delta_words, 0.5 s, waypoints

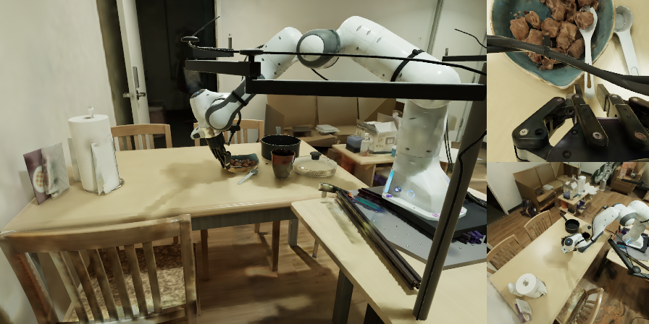R -78 457 1159, 28 94 20, 59 0 -81, 27. Camera 509, 0 35 94, 100 0 0

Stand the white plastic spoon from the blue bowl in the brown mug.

R close 27
